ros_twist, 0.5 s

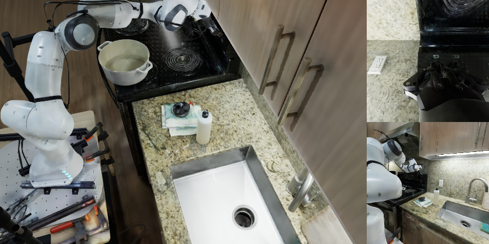R 803 339 276, 66 -1 -75, 1 100 0, 24. Camera 312 -738 1149, 17 57 -80, 96 -28 0

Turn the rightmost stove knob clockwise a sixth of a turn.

twist: {linear: {x: 0.000, y: 0.000, z: 0.000}, angular: {x: 0.01, y: 0.00, z: -0.01}}
gripper: {position: 0.000}
